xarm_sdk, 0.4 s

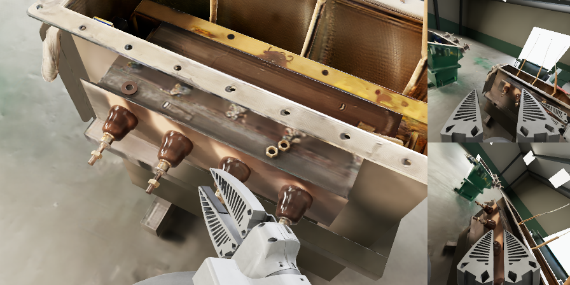R 491 -15 845, 82 46 -33, 53 -41 74, 26. L 353 263 976, 93 0 -37, 13 -94 32, 119. Camera 246 -39 1433, 47 5 -88, 10 -100 0
right.set_servo_cartesian([491.3, -14.8, 844.5, 114.1, -35.9, 104.7])
right.set_gripper_position(187)
left.set_servo_cartesian([353.0, 262.5, 975.6, 139.5, -60.5, 44.7])
left.set_gripper_position(845)

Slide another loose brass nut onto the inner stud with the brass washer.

right.set_servo_cartesian([497.9, -36.7, 846.5, 119.4, -48.3, 87.9])
right.set_gripper_position(185)
